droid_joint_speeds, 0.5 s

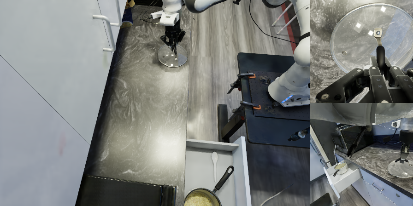R joints -71 69 82 -91 -55 94 -103, 617 -134 95, -12 23 -97, -89 -46 0, 13. Camera 667 629 939, 3 -45 -89, -100 -7 1

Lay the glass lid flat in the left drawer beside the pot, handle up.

[-0.11, -0.04, 0.05, -0.30, 0.02, 0.15, 0.35, 1.00]
